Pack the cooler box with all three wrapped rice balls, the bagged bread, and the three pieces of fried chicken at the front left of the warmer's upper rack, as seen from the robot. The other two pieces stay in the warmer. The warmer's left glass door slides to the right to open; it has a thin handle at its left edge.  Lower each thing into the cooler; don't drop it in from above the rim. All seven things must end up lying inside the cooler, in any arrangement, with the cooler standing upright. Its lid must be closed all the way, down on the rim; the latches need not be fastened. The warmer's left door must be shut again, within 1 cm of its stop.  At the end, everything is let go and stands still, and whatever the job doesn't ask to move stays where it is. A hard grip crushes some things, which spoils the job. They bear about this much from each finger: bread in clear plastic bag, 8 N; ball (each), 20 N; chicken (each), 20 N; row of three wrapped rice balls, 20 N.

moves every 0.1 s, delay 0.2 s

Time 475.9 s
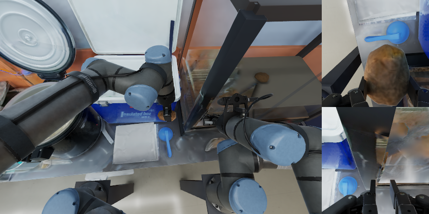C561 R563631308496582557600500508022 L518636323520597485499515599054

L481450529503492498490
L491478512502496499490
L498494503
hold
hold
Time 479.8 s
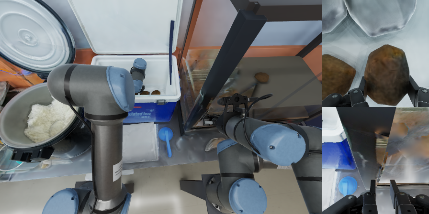C561 R563631308496582557600500508022 L460718394473596499404473496054

L500500500500500500506
hold
hold
hold
hold
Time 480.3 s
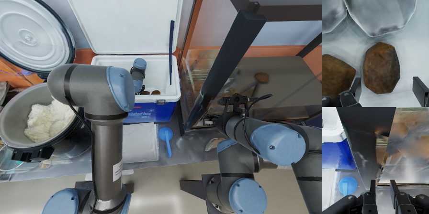C561 R563631308496582557600500508022 L460718394473596499404473496071

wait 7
R503500495497500501500
R508499483490499502500
R513496469483497505500
R512490459479495508500
R508486459481494510500
R503487470487496508500
R501493485494498504500
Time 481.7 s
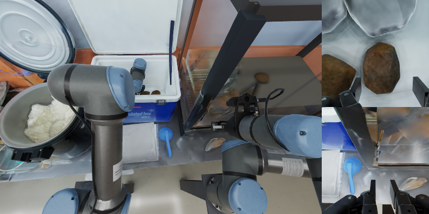C561 R567628295486592536599510511022 L460718394473596499404473496071

R500497496
hold
hold
hold
hold
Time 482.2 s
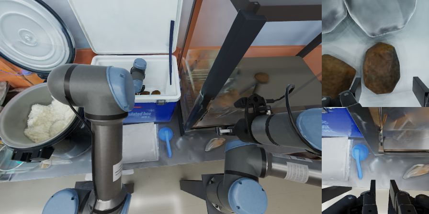C561 R567626291482593531598515512022 L460718394473596499404473496071

R501501500499502501500
R505503500498509502500
R511506501495520504500
R518508501492531506500
R523511501490540509500
R526512500490547510500
R529514500489552512500
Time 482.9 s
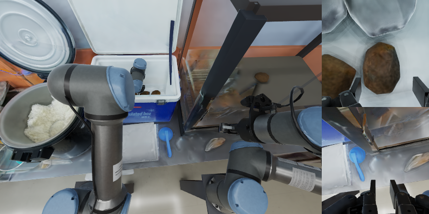C561 R573629291485595528595521478022 L460718394473596499404473496071

R530514499489555513500
R531514499489555514500
R529513498491554513500
R529512498491551512500
R525511497493546511500
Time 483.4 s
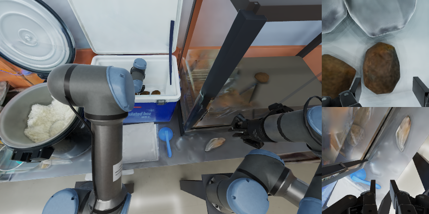C561 R586634291488596524541527413022 L460718394473596499404473496071

R522510497494539510500
R516508497496530508500
R511505498497519505500
R505502499499508502500
hold
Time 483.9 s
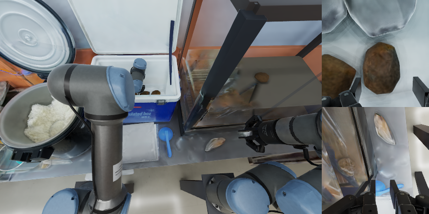C561 R595638290487596523484521404022 L460718394473596499404473496071

hold
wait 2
R507502501499502498500
R528504501497506493500
R556508499493512486500
R582508491489516480500
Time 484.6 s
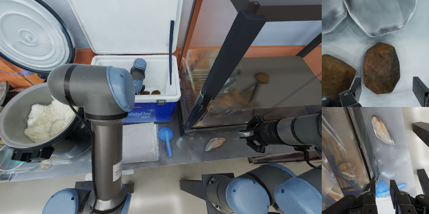C561 R598639290490597522480520404022 L460718394473596499404473496071

R595508480485518477500
R598506467482518478500
R588503460480516482500
R570501459482513487500
R545499470487508492500
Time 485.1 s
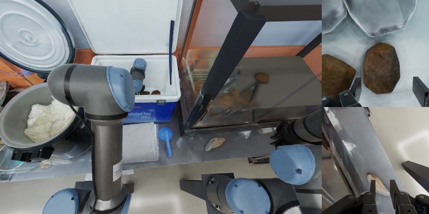C561 R638642279524597497460507409022 L460718394473596499404473496071

R520500485494504496500
R505499497
hold
hold
hold
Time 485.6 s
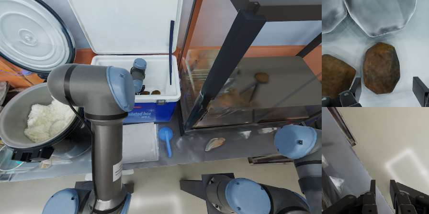C561 R649642272530594484454500411022 L460718394473596499404473496071

L501495501500502500500
L503482503500505500500
L505461505500509500500
L509438506501513500500
L512419505502518500500
L514404501502522501500
L515392494502525501500
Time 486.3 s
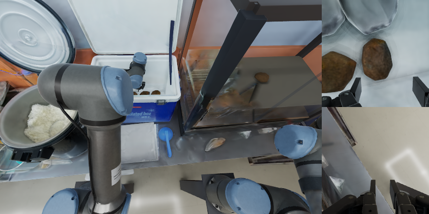C561 R649642272530594484454500411022 L463700395473596503404473510071

L515383487502527502500
L515376477502529502500
L514374467502531504500
L512374457503531505500
L510379448503531506500
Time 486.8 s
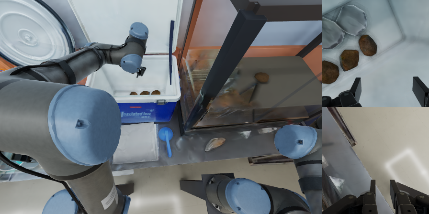C561 R649642272530594484454500411022 L469648388474595517418469548071

L508385439503531506500
L505395433502530506500
L502405430503528507500
L500418431503525507500
L499430433503523507500
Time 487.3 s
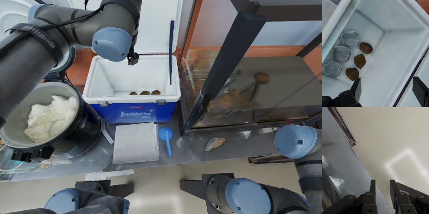C561 R649642272530594484454500411022 L471598361477592532451461578071

L497444440502520506500
L497456448502517505500
L497469461501512504500
L499481475501507503500
L500492489500503501500
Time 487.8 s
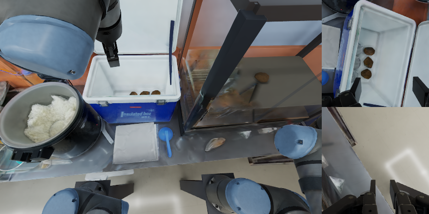C561 R649642272530594484454500411022 L470574336480589542480454587071

L500497497
hold
hold
hold
hold
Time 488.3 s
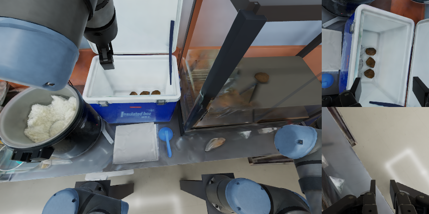C561 R649642272530594484454500411022 L470572333480588542483454587071

L505503498500502501500
L519516493498508502500
L540534485495517505500
L559553474492525507500
L573567460490532509500
L578579444489538511500
L578586428489543513500
L570590414489545514500
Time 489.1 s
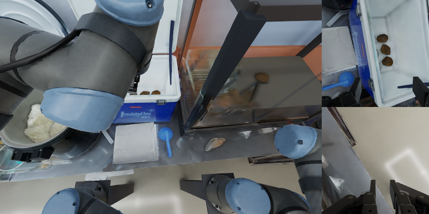C561 R649642272530594484454500411022 L495595319487591538523465591071

L558590403489545515500
L543587398490544515500
L527580400492542515500
L512570409494538513500
L501557423496532511500
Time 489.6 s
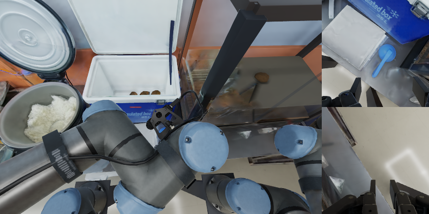C561 R649642272530594484454500411022 L519635277490594532582490556071

L496543441497524509500
L495526463498515506500
L497512484499507503500
L499503496
hold
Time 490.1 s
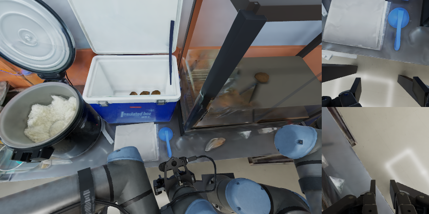C561 R649642272530594484454500411022 L518653253489594531597504525071

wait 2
L502501501
L509503503499503500500
L521506508498506499500
L533509512497510498500
L542513517497513498500
L550517521497516498500
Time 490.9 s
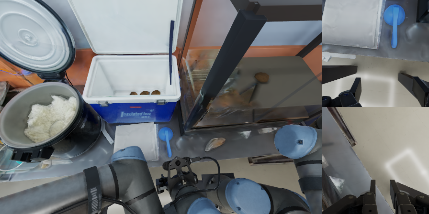C561 R649642272530594484454500411022 L524654255492595530598503518071

L557521525497518497500
L563526529497520496500
L566532532498523496500
L567538535499525496500
L567543537501526495500
